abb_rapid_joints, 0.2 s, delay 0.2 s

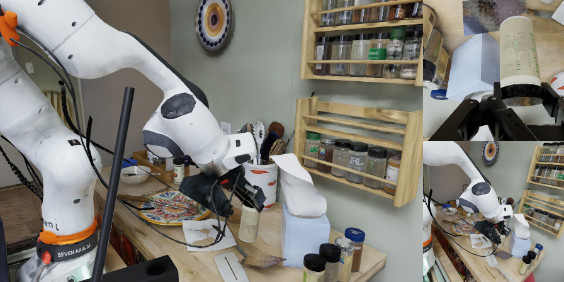R joints 4 -33 -42 -168 35 173 -75, 374 -228 188, 62 2 -78, -1 100 1, 50. Camera -130 -726 542, 58 77 -26, 80 -60 0
MoveAbsJ [4.4,-32.7,-42.4,-168.1,35.4,173.2,-75.1], vmax, fine, tool0;
g_MoveTo 49.9;

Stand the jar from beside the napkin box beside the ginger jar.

MoveAbsJ [17.7,-29.3,-77.4,-149.8,30.8,152.2,-103.0], vmax, fine, tool0;
g_MoveTo 9.6;
